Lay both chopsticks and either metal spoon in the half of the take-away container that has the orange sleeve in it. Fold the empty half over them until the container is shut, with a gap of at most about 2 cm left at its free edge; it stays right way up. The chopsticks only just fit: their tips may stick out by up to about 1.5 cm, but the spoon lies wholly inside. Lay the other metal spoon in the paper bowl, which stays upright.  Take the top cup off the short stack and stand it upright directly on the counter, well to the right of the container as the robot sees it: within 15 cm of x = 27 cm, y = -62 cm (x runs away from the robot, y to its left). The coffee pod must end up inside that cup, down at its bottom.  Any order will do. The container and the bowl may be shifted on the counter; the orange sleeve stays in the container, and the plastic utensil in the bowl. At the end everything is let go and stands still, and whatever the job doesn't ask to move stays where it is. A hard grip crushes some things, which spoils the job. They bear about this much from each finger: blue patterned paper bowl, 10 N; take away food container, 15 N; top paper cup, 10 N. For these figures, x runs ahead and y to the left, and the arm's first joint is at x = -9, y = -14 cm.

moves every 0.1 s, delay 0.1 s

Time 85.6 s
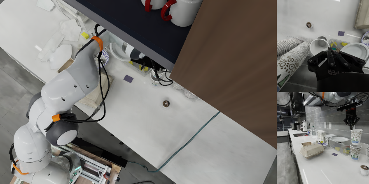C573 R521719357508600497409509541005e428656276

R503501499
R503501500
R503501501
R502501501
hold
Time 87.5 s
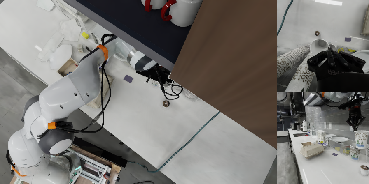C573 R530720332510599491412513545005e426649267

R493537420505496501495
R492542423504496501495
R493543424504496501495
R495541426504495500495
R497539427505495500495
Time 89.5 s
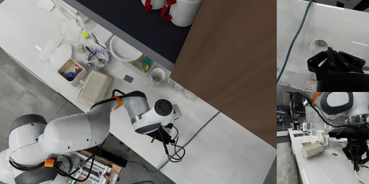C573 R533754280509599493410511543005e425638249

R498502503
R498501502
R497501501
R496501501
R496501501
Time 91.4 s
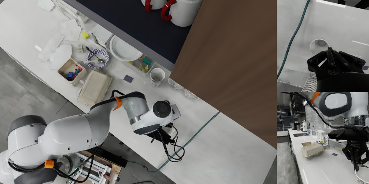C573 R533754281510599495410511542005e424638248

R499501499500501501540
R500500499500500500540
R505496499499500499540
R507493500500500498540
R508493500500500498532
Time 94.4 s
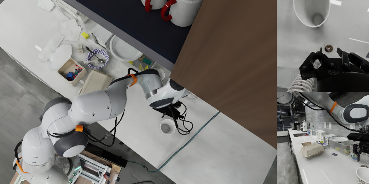C573 R545762311502600497410503543066e439657268

R500502507503499503500
R500504505503499502500
R501504503
R501504502
R501503501
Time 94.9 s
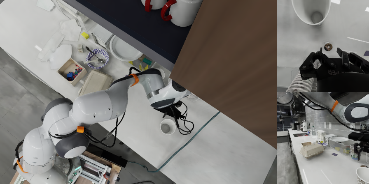C573 R545762312500600500410500543066e440657268

R500502501
hold
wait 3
R502509500
R503520500
R503527500
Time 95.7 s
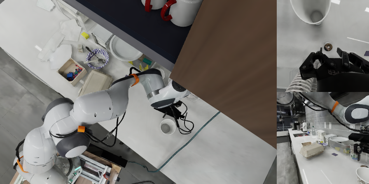C573 R544764312499600500409499543066e441659268

R504531500
R504523500
R503513500
R503505501
R503500502
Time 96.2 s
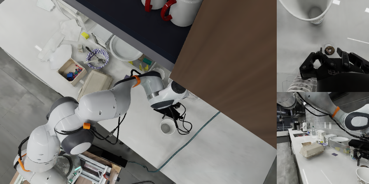C573 R545772312499600499410499543066e442661270

R503499502
R503499501
hold
hold
hold
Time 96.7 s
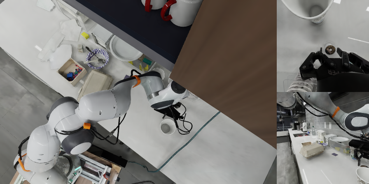C573 R546772313500600500409500543066e442662270

hold
R498500500
R498500500
R498500499
R498500499
R498500499
R498500499500500500479
R498499499500500500479
R498499500500500500482
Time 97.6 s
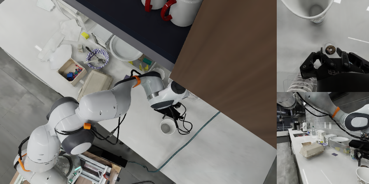C573 R546772313500600500410500543054e442661270

R499498500500500500491
R499499500
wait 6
R500488499
R500476498
R500457487
R499443474
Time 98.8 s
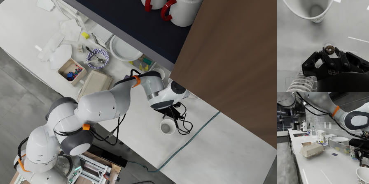C573 R546768313502600502409501543048e441659268

R496433460498500502490
R494428451497500503490
R490431444497500503490
R488437439498500503490
R485458433498500502490
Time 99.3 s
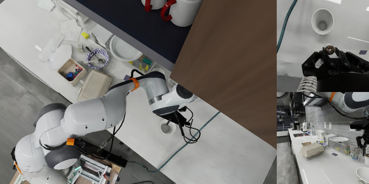C573 R547742299502600502410501543048e436649258

R484476428498500502490
R484497435497500503490
R486509445498500502490
R491510466
R497507481
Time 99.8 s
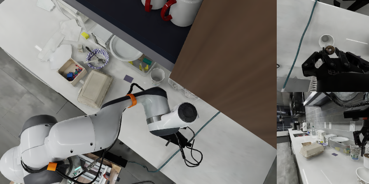C573 R542739278499600502410498543048e431641248

R500502491
R503499495497499499490
R504497495497500499490
R504497496497500499490
R504497497
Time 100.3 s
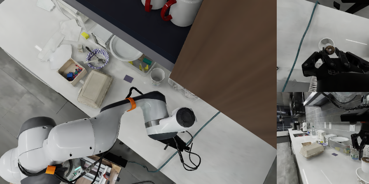C573 R541740276499600501409499542048e430640247

R504497498
R504497499
R503498499
R502499499
hold
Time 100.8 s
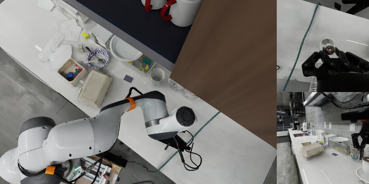C573 R542739276500600500409500542048e430640247

hold
hold
hold
R502512501
R504523502
R504535502
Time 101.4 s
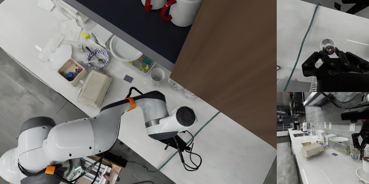C573 R542740275500600499410500543048e430641248

R504543502
R503542503
R502537504
R501524505504499499490
R501514505504498499490
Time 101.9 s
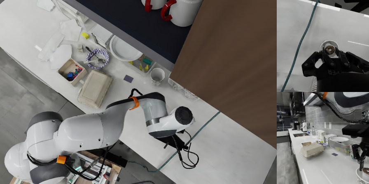C573 R543753275499600496410501544048e433644252

R501507504504498499490
R500504504505498500490
R500504504505498500490
R500504504504498500490
R500503502503499500490
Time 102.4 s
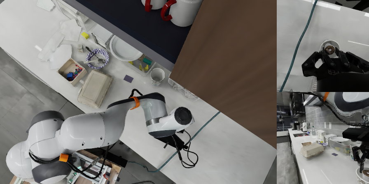C573 R543754276500600498410501543048e434644252

R499502501
R498501501
R498500501
R498499501
R499498501
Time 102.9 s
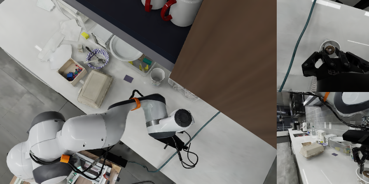C573 R543755276500600499410500543048e435644252

R499498500
R499498500
R499498500
hold
hold
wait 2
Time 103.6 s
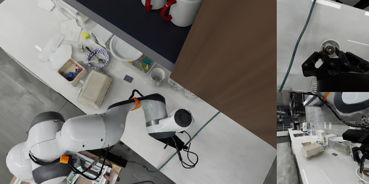C573 R543754276500600500410500543048e434644252

hold
R500500500500500500514
hold
hold
R500500500500500500494
R500500500500500500488
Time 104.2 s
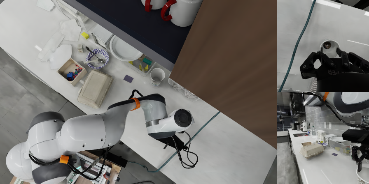C573 R543754276500600500410500543059e434644251

R500500500500500500492
hold
hold
hold
hold
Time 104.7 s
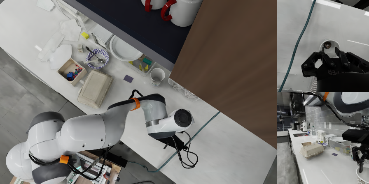C573 R543754276500600500410500543051e434644251

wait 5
R500490500
R500480500
R500471500
R499465499
R498472497
R498482496497500501500
R499492495496501502500
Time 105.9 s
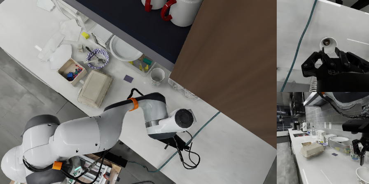C573 R543745277501600503409500542051e432642248

R499498494496501502500
R499500494496501502500
R500499495496501501500
R501499496496501501500
R502499498
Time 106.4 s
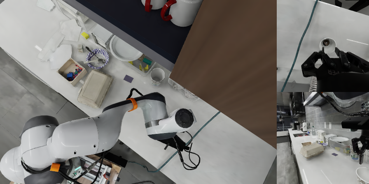C573 R543744276500600501409500542051e431641248

R503500499
R503501500
R503502500
R502502500
hold
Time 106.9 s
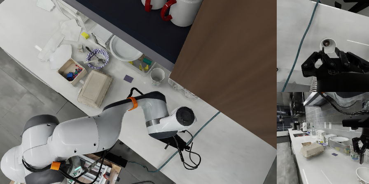C573 R543744276500600499410500543051e432642249

hold
hold
hold
hold
R498491500501500500537
R497483500501500500537
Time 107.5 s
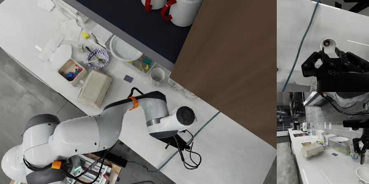C573 R543744276500600499410500543054e431642249

R488472501501500500534
R478464503501500500525
R464463505501500500516
R455466506502500500507
R453475504
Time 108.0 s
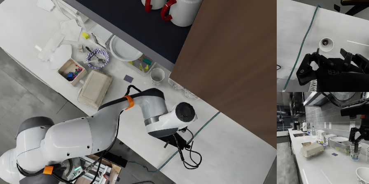C573 R539734277500600497410502543088e427639245

R454483502503500500500
R465491500503499500500
R475496500503499500500
R484499500
R490501500
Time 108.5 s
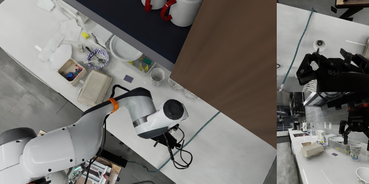C573 R529729278500600498410501543088e420634238

R492502501
R493501501
R495500502
R497499502
R500499502
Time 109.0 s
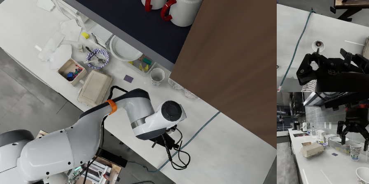C573 R527729277499600499410500543088e419634236

hold
hold
R502501501
R502501500
hold
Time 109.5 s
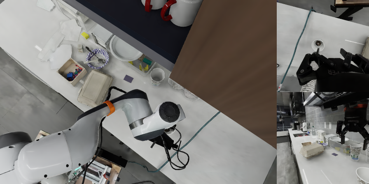C573 R527729278500600500410500543088e418633235

R502501499
R502501499
R502501499
R502501499
R502501499
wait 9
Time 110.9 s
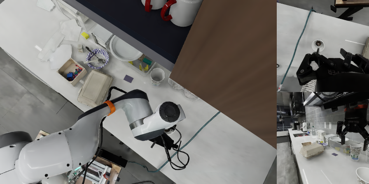C573 R527729278500600500410500543088e418633235

done
